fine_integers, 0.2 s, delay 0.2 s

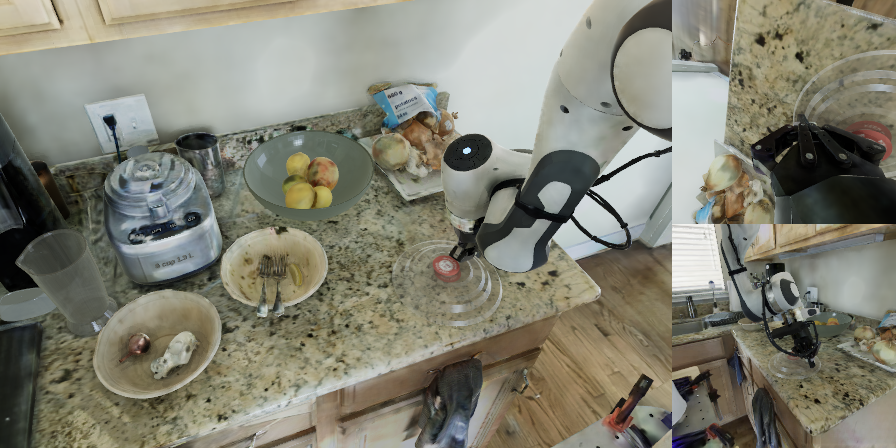R 484 -96 28, 12 -38 -92, -27 88 -40, 0. Camera 19 450 741, 65 -31 -69, -43 -90 0
48394,-9601,2814,-4474,29824,-6175,0

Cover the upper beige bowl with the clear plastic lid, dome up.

46594,-4175,3092,-4120,29885,-6394,0
